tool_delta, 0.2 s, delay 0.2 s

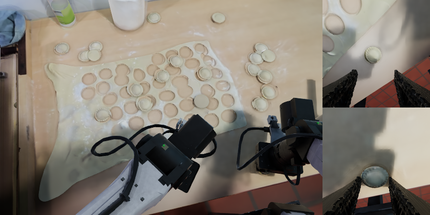R 283 678 112, -1 100 -4, 99 0 -14, 49. L 29 616 94, 9 99 12, 88 -3 -47, 63. Camera 696, 0 92 38, 100 0 0

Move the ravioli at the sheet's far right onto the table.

R511497480500503499514 L510494537501492506499
